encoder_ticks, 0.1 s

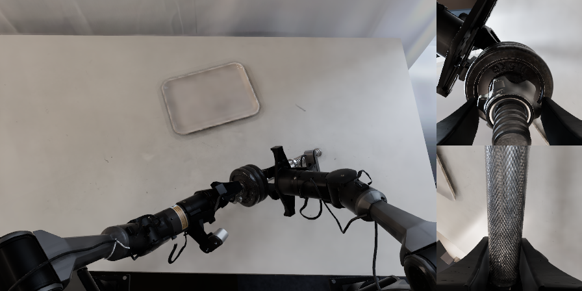R joints 14 90 -34 89 31 7, 265 -73 103, 30 65 -70, -80 -22 -56, 25. L joints -55 86 -20 8 -39 90, 217 3 145, 50 -76 -42, -14 41 -90, 55. Camera -14 21 930, 41 1 -91, 1 -100 -1
2209,3066,1662,3061,2397,2128,25,1425,3022,1821,2140,1608,3073,55

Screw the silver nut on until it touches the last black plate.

2205,3060,1655,3062,2404,2136,0,1426,3025,1822,2147,1599,3047,79
